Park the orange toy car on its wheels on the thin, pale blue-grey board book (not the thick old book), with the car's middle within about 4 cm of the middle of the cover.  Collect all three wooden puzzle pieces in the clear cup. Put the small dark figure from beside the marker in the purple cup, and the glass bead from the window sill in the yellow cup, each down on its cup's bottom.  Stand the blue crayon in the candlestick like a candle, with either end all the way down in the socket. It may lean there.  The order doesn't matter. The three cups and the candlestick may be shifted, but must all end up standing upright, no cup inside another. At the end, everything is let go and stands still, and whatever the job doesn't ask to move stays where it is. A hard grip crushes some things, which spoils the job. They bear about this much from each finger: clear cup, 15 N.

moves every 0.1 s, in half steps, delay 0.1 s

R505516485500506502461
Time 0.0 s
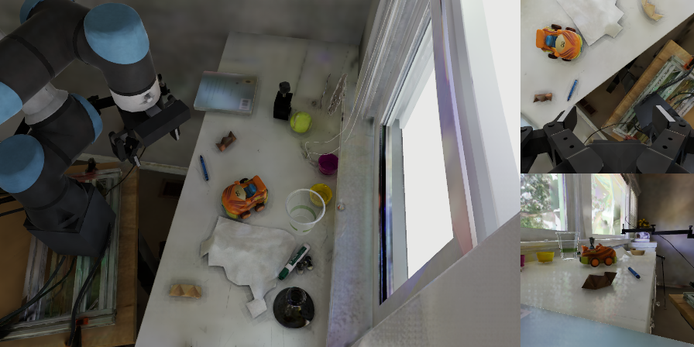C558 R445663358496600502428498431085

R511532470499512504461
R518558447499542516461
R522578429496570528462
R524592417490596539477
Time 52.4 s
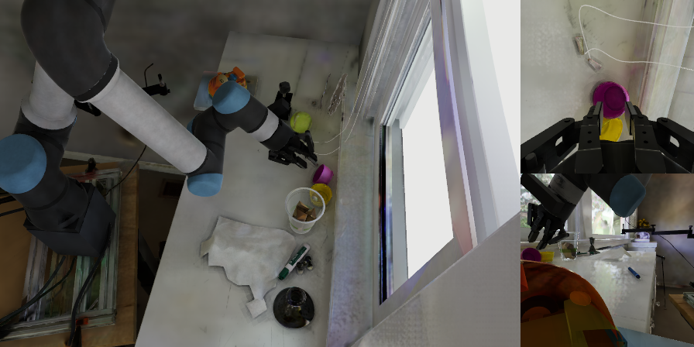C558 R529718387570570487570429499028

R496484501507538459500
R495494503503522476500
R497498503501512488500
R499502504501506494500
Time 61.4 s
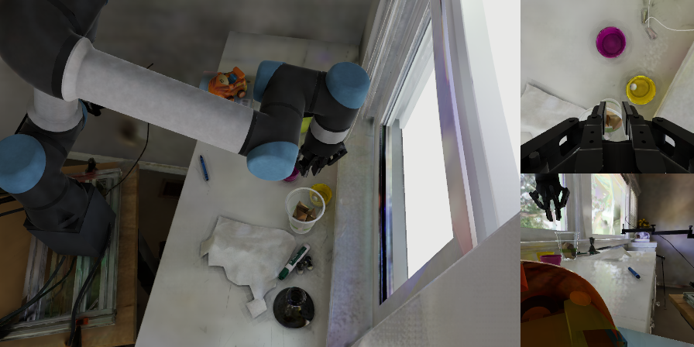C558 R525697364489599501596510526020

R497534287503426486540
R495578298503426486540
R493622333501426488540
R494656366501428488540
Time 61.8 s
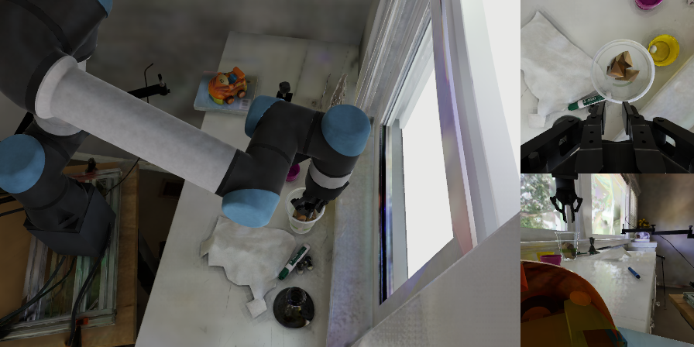C558 R525698339495600501584504554028

R494664407500442490525
R495664438499454494510
R496638464501470496500
R496612481500482498500
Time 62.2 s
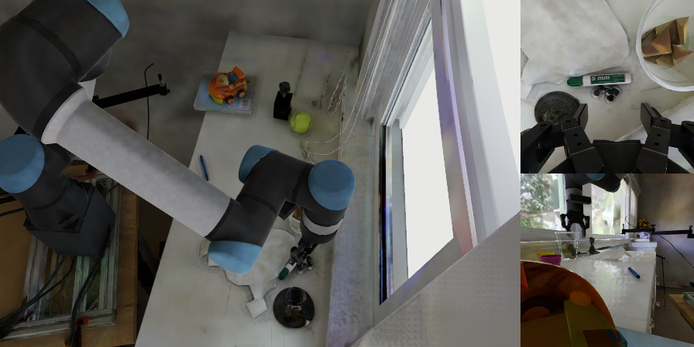C558 R525716325499600500568501574060

R496578491500490500500
R497550497
R498532500
R498520500
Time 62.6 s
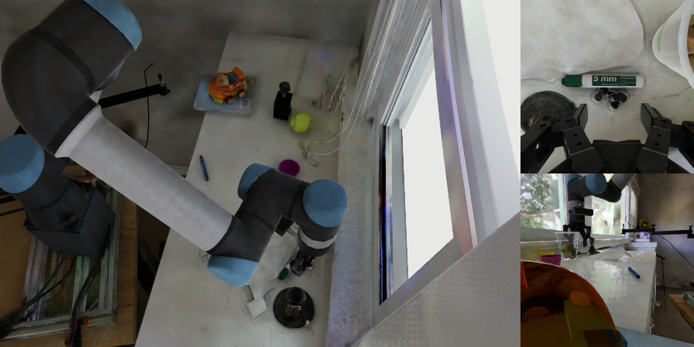C558 R525726323500600500563500578061

R498514500
R498510500
R498506500
hold
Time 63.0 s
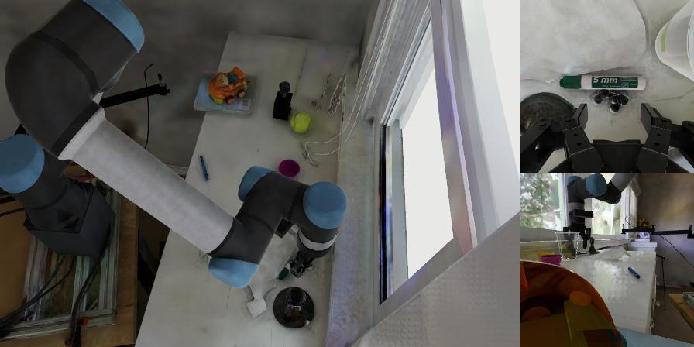C558 R525728323500600500563500578061

hold
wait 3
R500516500
R500534502500498500500
R502542500
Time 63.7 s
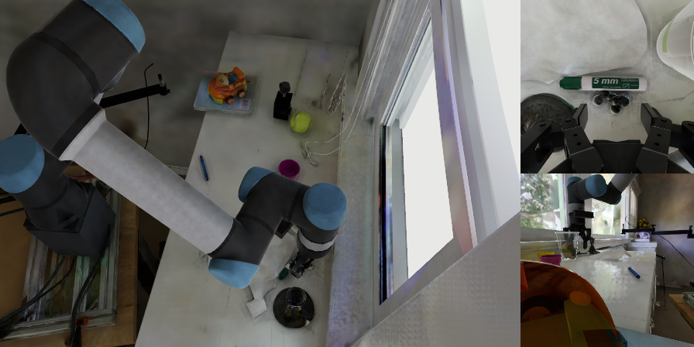C558 R524728323500600500563501578061

R502546500
R502536500
R500524500
R500514500
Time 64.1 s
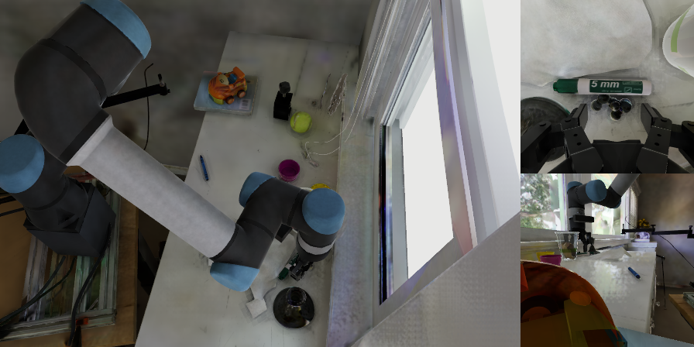C558 R525733323500600500562501578061

R500508502
R500504502500500500460
R500504502500500500460
R500502502500500500460
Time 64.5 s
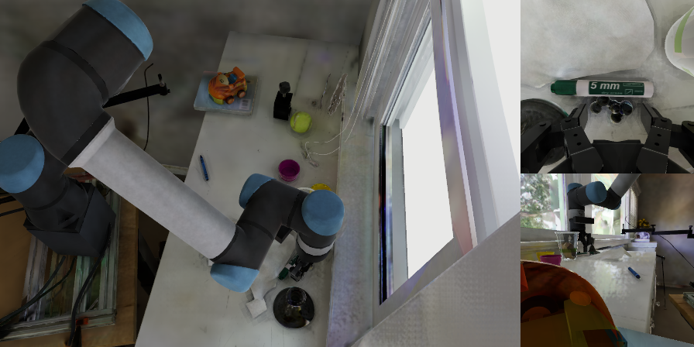C558 R524734323500600500562501578060

R500502500500500500460
R500500500500500500460
R500496502500500500461
R500496502500500500461
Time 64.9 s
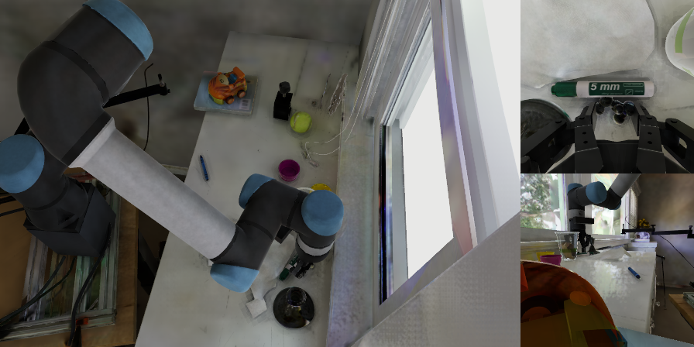C558 R524735323500600500562501578039

R500496502500500500461
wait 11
R500478498
R500458498
R503422503
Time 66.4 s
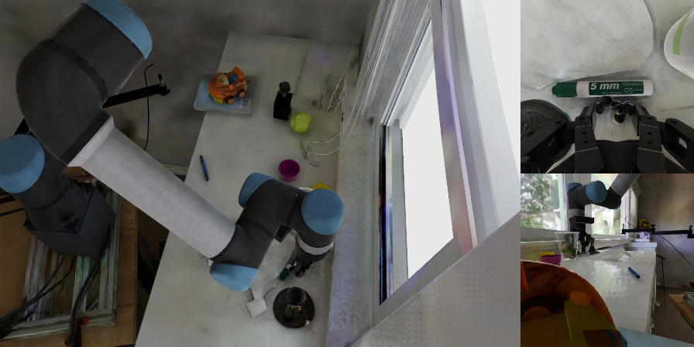C558 R524734324500600500562501578039

R505394505
R512358521
R515332534
R522316560
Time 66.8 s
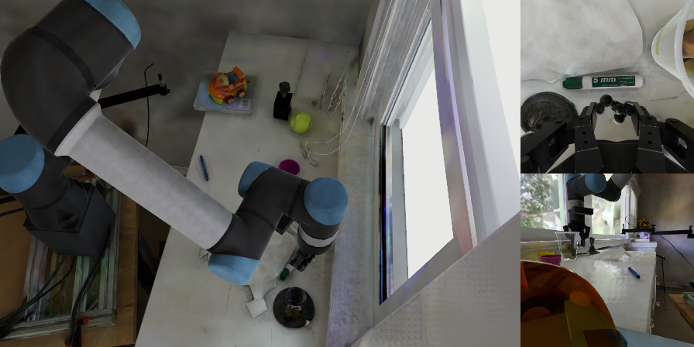C558 R525722325499600500562501578039

R525306581
R524314614
R521326640
R510356668
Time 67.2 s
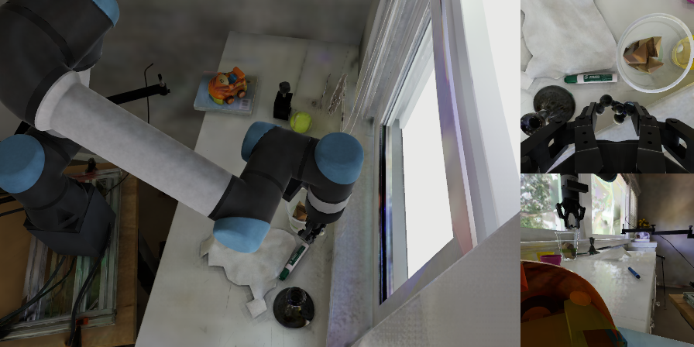C558 R527700334499600500562501578039

R500384690
R480434702
R466476712
R452534700
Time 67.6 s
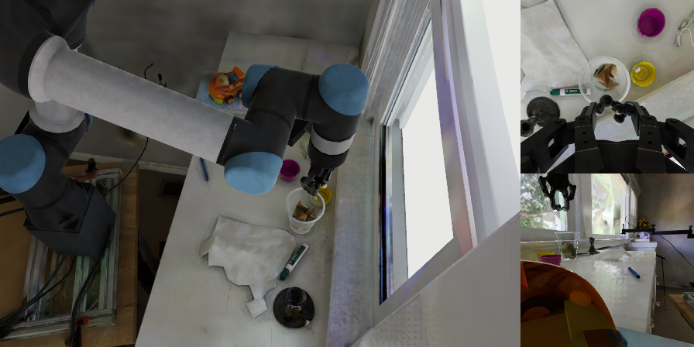C558 R528686355499600500562501578039

R441582688
R442626655
R444656625
R456662589
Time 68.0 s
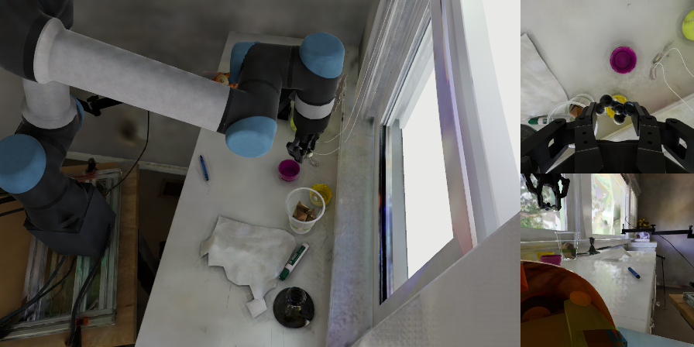C558 R522693378500600500562501578039

R466660560
R478636536
R486610519
R492576510
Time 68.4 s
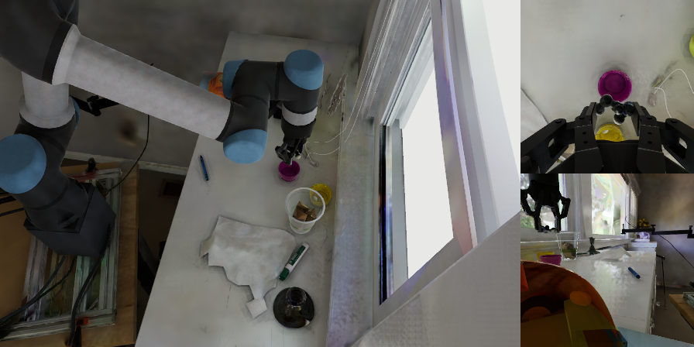C558 R517711387500600499562500578039

R495550505
R497530503
R498518502
R500512500
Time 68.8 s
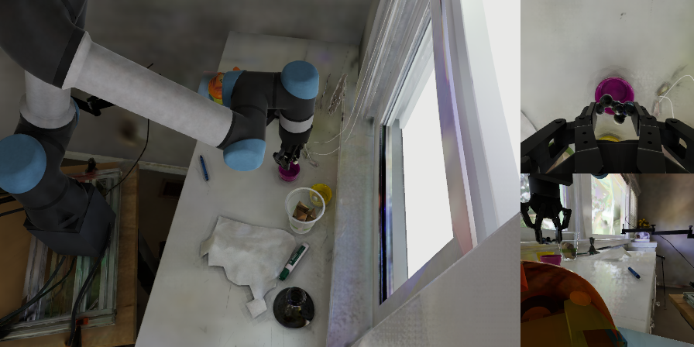C558 R516718388500600499562500578039

R500506500
hold
hold
R500496500
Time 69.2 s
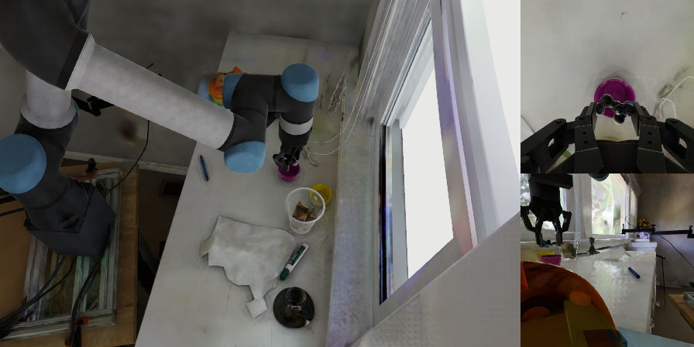C558 R516719388500600499562501578039

R500494500
R500494500
R502494500
R502494498
R502494498
R502496498
